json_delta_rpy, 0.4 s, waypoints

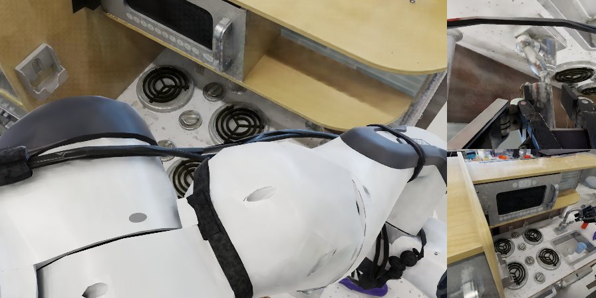R 667 -238 127, 46 57 -68, -78 63 0, 39. Camera 222 -305 911, 41 30 -86, 59 -81 0

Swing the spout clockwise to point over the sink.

{"arm": {"position": {"x": -38.8, "y": 36.8, "z": 11.9}, "rotation": {"roll": -1.3, "pitch": 1.2, "yaw": -9.1}}}
